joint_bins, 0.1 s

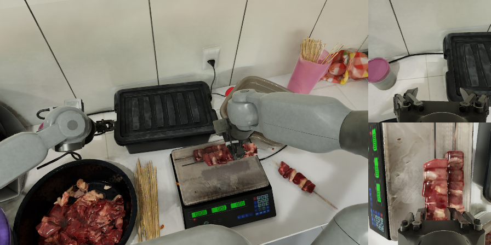R joints 90 53 -141 107 54 -23 -49, 443 -332 173, 9 -8 -99, 100 -2 9, 43. L joints 126 55 -96 -95 -150 27 -55, 624 101 254, 59 -7 -81, -12 -99 0, 88. Camera 72 -49 972, 56 -16 -81, -26 -96 0

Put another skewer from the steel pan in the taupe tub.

124 125 125 112 123 141 123 79 128 128 128 128 128 128 128 255
